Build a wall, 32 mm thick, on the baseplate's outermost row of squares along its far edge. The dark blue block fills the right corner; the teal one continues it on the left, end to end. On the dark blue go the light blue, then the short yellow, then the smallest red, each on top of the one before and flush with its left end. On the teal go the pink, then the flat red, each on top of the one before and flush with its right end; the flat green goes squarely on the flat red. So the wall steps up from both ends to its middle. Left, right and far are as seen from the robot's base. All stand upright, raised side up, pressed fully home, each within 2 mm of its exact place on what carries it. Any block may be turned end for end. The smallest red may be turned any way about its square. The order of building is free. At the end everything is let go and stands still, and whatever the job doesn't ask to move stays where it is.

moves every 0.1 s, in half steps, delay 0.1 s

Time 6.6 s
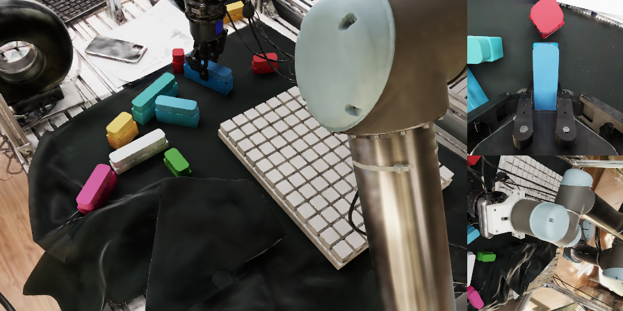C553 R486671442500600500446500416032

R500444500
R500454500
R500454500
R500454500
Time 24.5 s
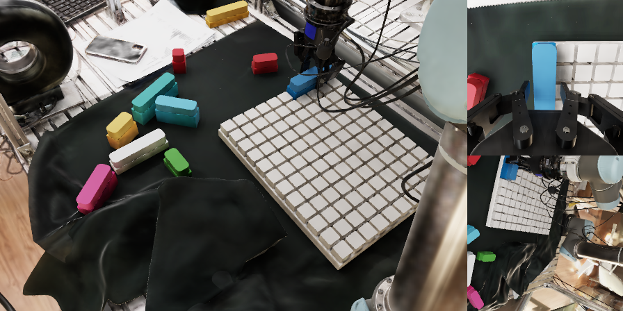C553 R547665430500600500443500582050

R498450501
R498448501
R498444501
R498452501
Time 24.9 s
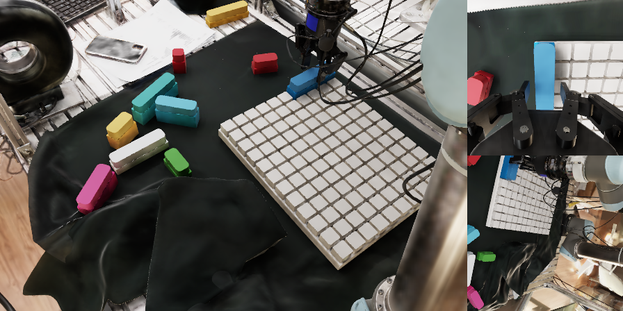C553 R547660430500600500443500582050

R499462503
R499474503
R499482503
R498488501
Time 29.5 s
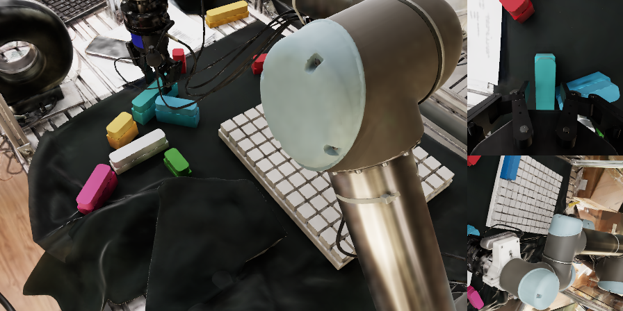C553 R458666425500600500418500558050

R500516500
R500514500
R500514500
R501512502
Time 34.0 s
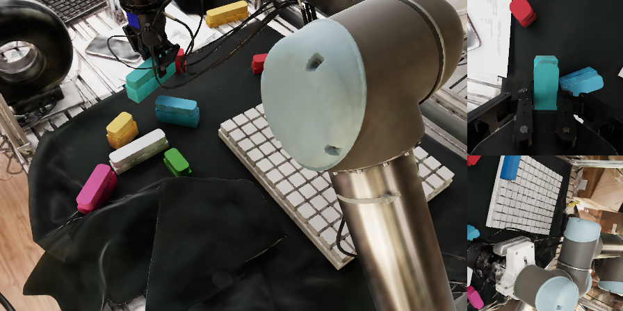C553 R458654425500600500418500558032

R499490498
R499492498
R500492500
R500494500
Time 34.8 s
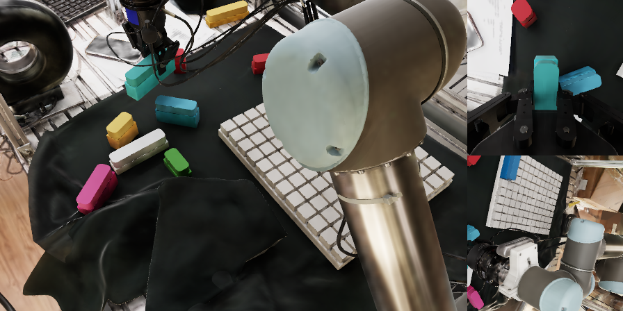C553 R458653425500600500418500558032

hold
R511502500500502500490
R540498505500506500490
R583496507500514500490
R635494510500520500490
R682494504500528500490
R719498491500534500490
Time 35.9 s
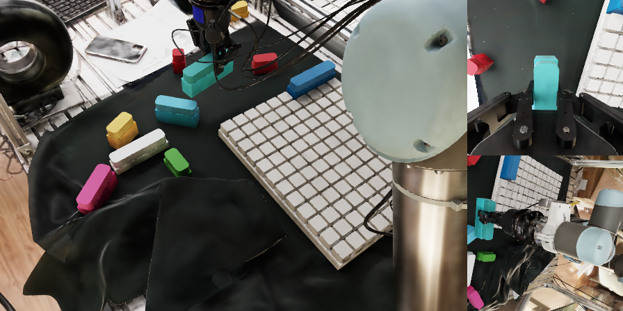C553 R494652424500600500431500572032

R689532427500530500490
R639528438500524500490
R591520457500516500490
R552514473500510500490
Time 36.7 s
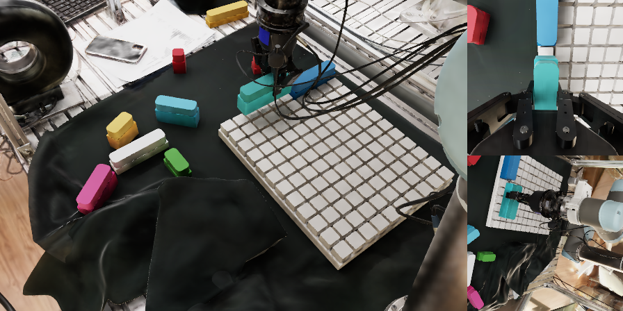C553 R522656414500600500443500582032

hold
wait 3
R508508504
R513514508500498500490
R515514507
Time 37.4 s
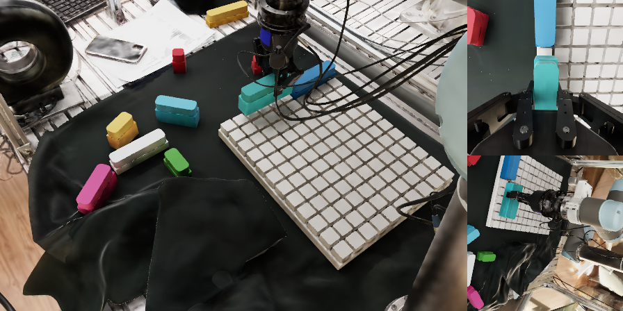C553 R522656414500600500443500582032

R513518506
R508520506
R508524506
R508526506
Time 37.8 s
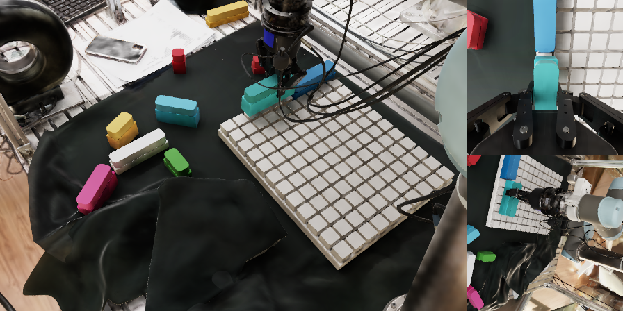C553 R524658414500600501443499582032

R508524506
R506526504
R503524503
R503524501
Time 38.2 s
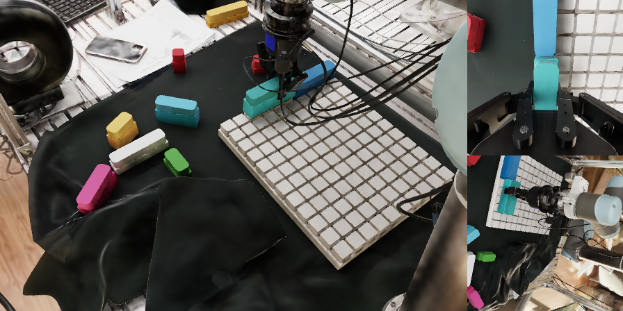C553 R525661415500600501443499582032

R500524500
R500522500
R500522500
R500520500
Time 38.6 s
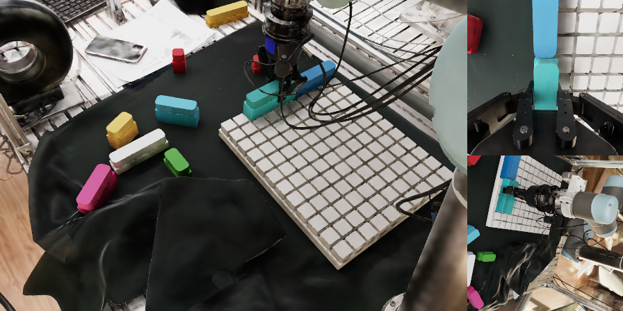C553 R525663415500600501443499582032

R499518498
R499516498
R499516498
R499516498
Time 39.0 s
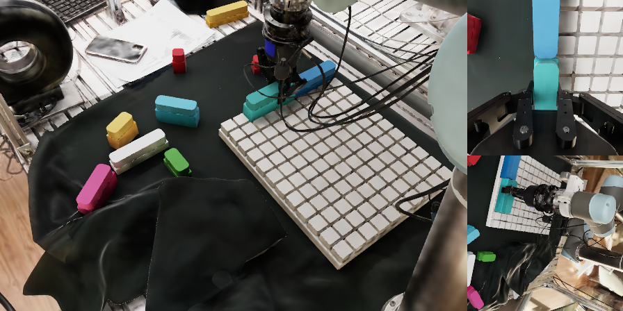C553 R525664415500600501443499582032

R499514498
R499514498
R499514498
R499514498
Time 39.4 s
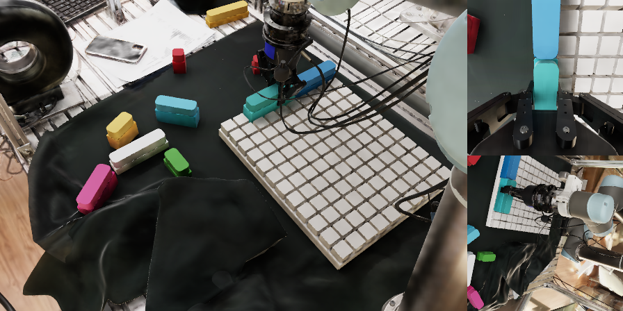C553 R525666415500600501443499582032

R499514498
R499514498
R499514498
R499514498
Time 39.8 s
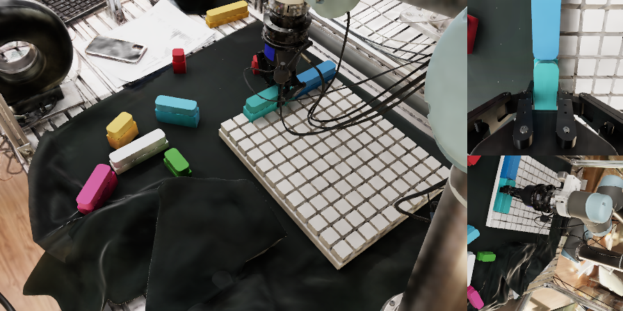C553 R525667415500600501443499582032

R499514498
R499510498
R499508498
R499506498
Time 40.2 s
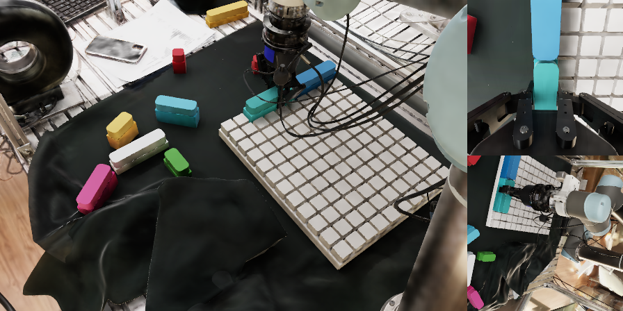C553 R525668415500600501443499582032

R499504498
R499504498
R499504498
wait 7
R499502498497500499525
R500502500497500499525
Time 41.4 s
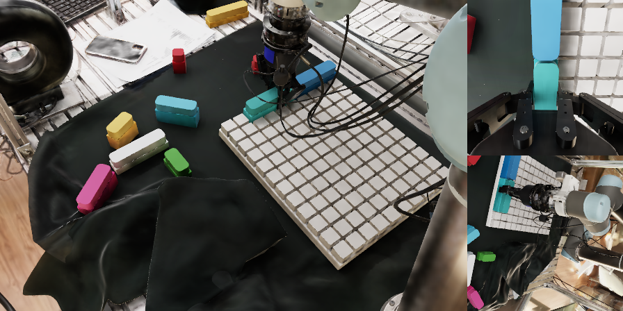C553 R525668415500600501443499582032

R499500498497500499525
R499500498498500501525
R499488498500500500525
R498472501500500500511
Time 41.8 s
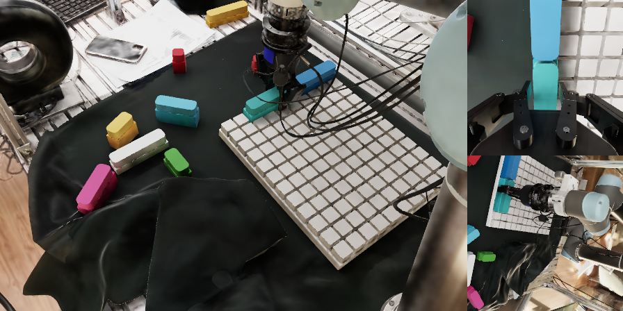C553 R525669415500600500443500582051

R498460501
R499450503
R498446501
R498444501
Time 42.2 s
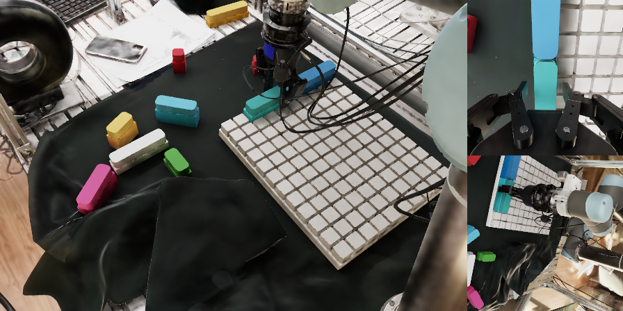C553 R525665415500600499443501582056

R500452500
R500452500
R500452500
R500448500
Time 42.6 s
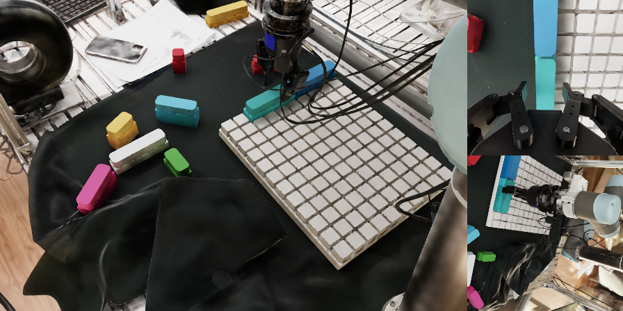C553 R525660415500600499443501582056

R498446501
R498444501
R498444501
R500452500
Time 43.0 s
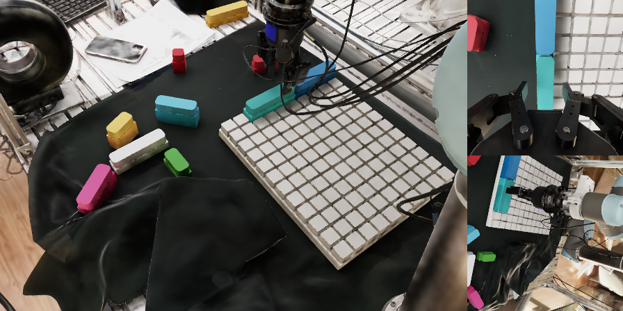C553 R525654415500600499443501582056

R500464500
R500474500
R500484500
R500488500
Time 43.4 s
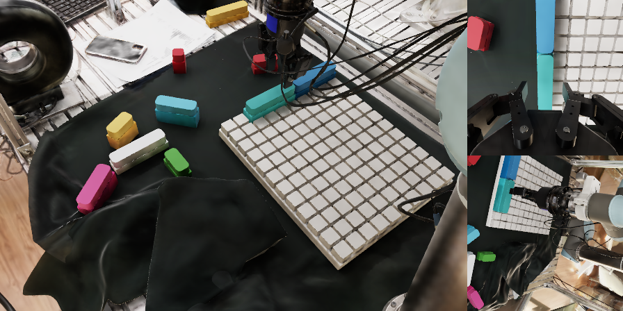C553 R525650415500600499443501582056

R500490500
R500492500
R500494500
R500496500
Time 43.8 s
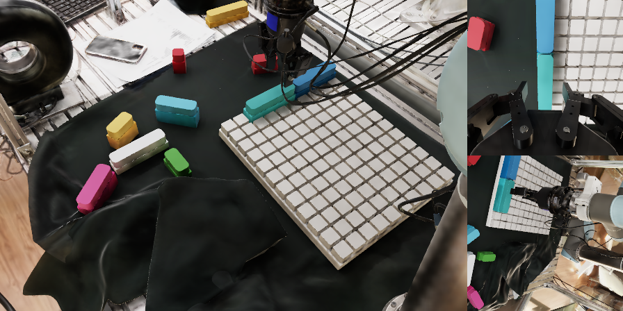C553 R525649415500600499443501582056

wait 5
R496502501
R484504503500506500500
R468506505500514500500
R447510506500524500500
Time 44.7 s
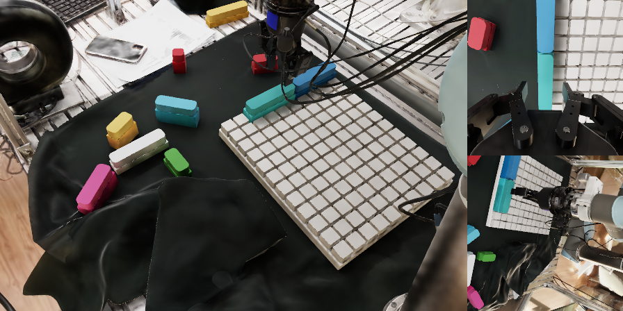C553 R525649415500600500443500582056

R427516509500532500500
R406520510500542500500
R388524507500548500500
R372528505500554500500
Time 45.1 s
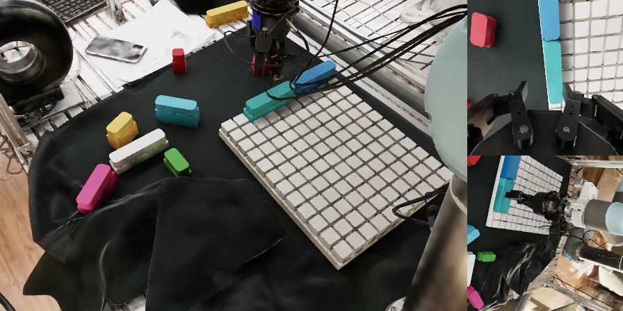C553 R517650416500600500454500589056

R360532500500560500500
R351534497500562500500
R346538490500564500500
R347540486500564500500
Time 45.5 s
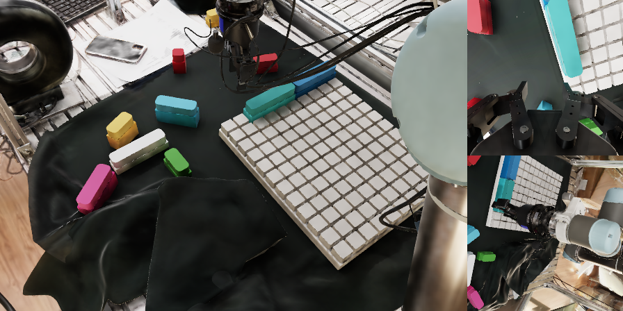C553 R501653416500600500476500597056

R349540481500562500500
R359540478500558500500
R371538475500554500500
R387536474500546500500
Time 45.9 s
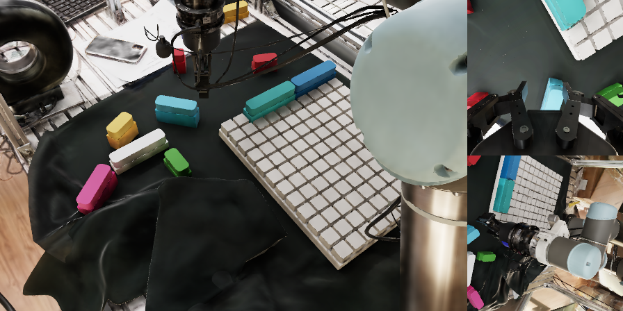C553 R483657414500600500502500600056

R407530477500538500500
R430524482500528500500
R456518488500518500500
R475512494499510498500
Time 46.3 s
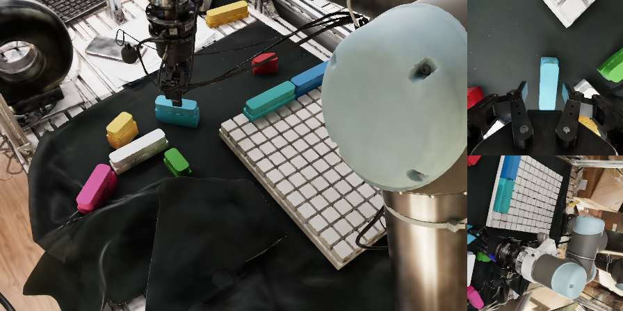C553 R471661412500600500518500598056

R486508496
R493506498
R497506499
R497506499
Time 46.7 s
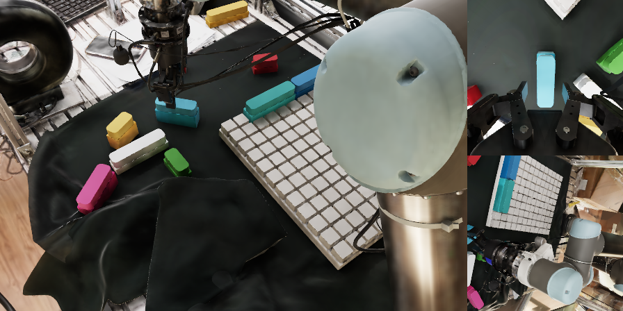C553 R469661411500600500521500598056

R500504500
hold
hold
hold
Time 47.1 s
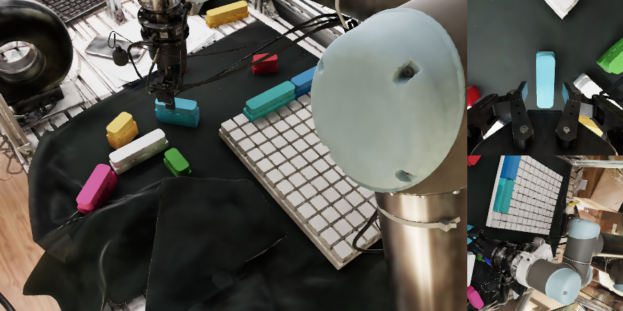C553 R469662411501600500521500598056

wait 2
R500508500
R500516500
R500524500
R500528500
R500528500
R500526500
R500524500
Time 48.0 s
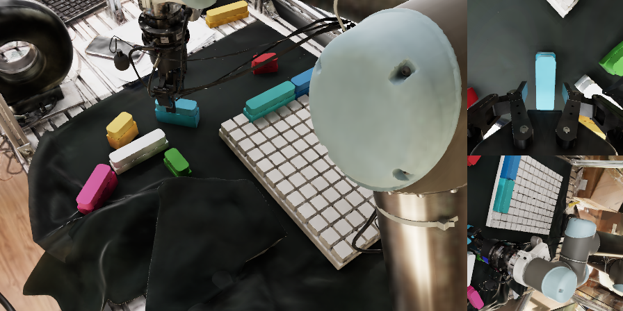C553 R469665411501600500521500598056

R500524500
R500522500
R500520500
R500518500
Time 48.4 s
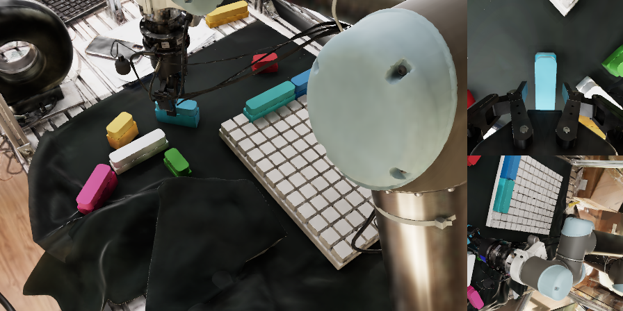C553 R469668411501600500521500598056

R500516500
R500514500
R500512500
R500512500
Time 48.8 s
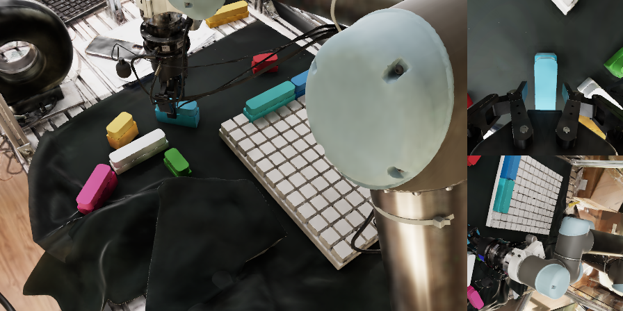C553 R469669411501600500521500598056

R500512500
R500512500
R499510498
R499510498
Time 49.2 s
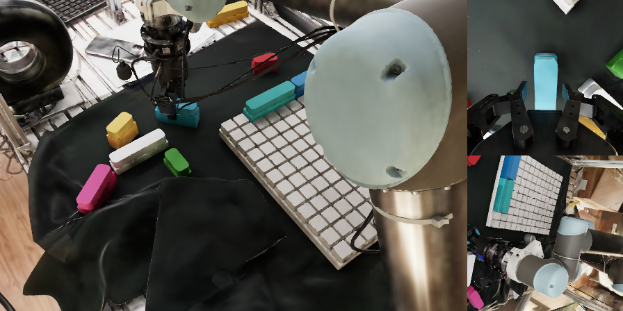C553 R469671411501600500521500598056

R500510500
R500510500
R500510500
R500510500
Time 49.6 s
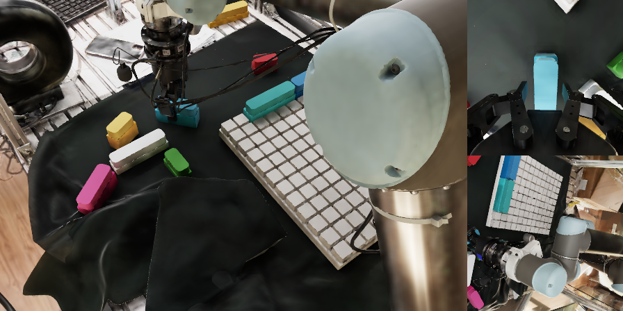C553 R469672411501600500521500598056

R500510500
R500508500
R500506500
R499504498
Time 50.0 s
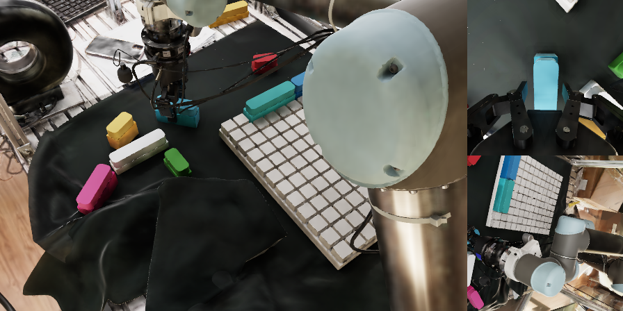C553 R469672411501600500521500598056

hold
hold
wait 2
R500500500501502502460
R500500500501502502460
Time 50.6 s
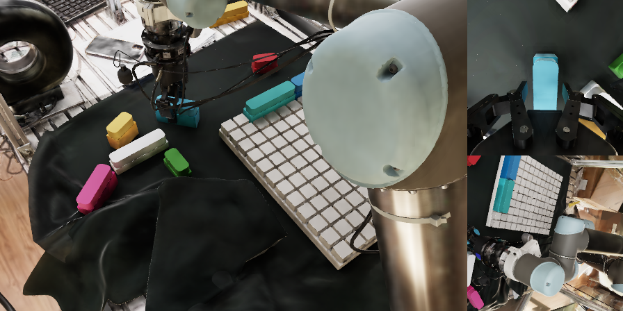C553 R469673411501600500521500598056

R500500500501502502460
hold
R501496502500500500460
R501496502500500500464
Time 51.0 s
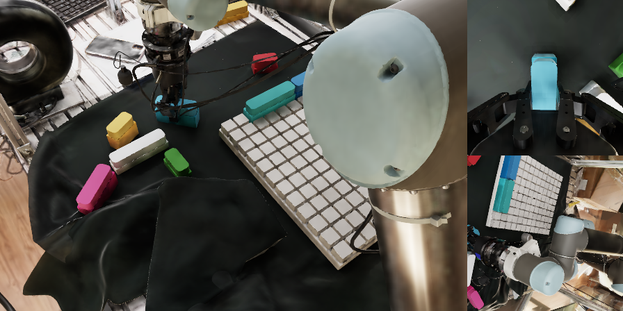C553 R468674411500600500522500598034

R501486502500500500468
R501474502500500500468
R501464502500500500468
R500456500
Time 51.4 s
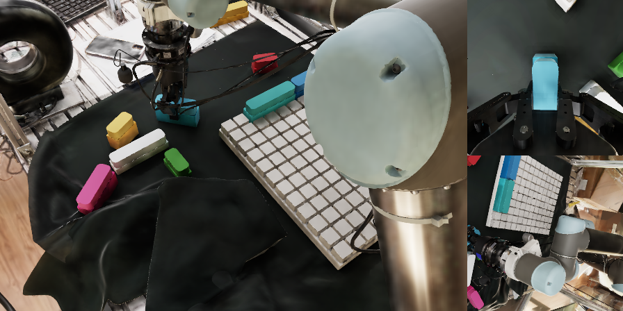C553 R469672411500600500522500597032

R500452500
R500462500
R500472500
R500484500
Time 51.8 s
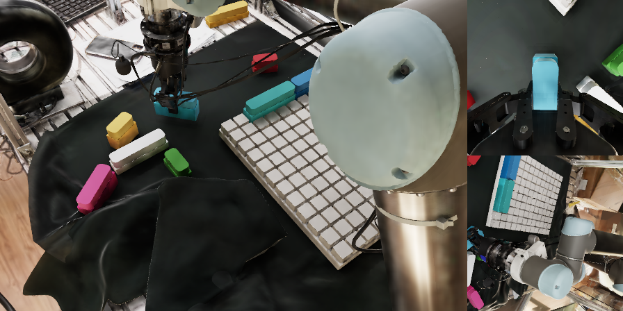C553 R469667411500600500522500597032

R500492500
R500496500
hold
hold
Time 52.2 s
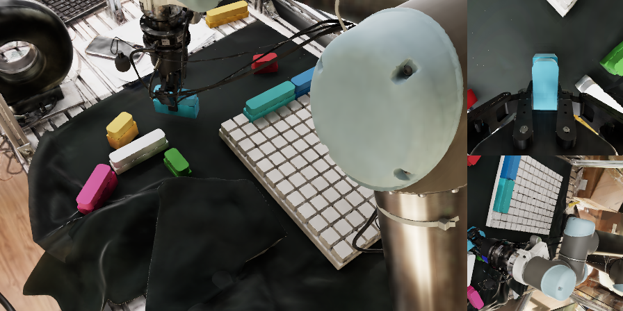C553 R469666411500600500522500597032

hold
R503500501500498500490
R514498510500494500490
R529494522500488500490
R550490533500482500490
R572486547500476500490
R592482557500468500490
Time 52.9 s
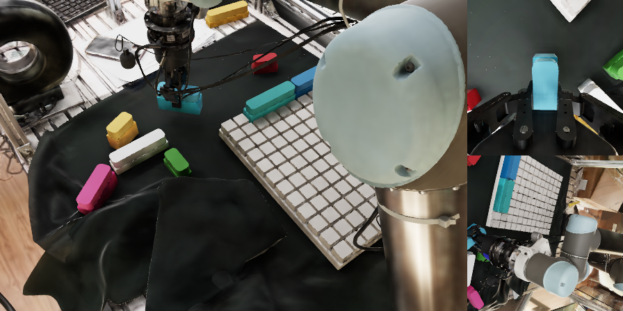C553 R472665413500600500518500598032

R612478567500462500490
R629476571500458500490
R645472574500454500490
R656472577499450498490
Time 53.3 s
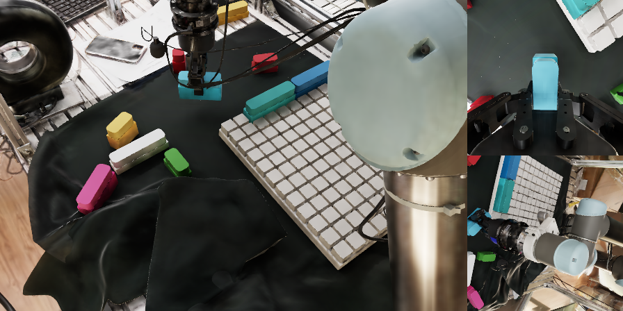C553 R484662421500600500503500600032

R666470573499448498490
R671470569499446498490
R673470564500446500490
R673470558500446500490
